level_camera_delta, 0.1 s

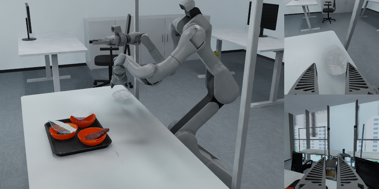R -310 402 2059, -79 -3 -61, -61 0 79, 35. L -157 733 2172, -6 67 74, 100 0 8, 95. Base. Camera 864, 0 34 94, 100 0 0

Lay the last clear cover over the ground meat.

R500500500500500500501 L504500523500502501501 B500500500
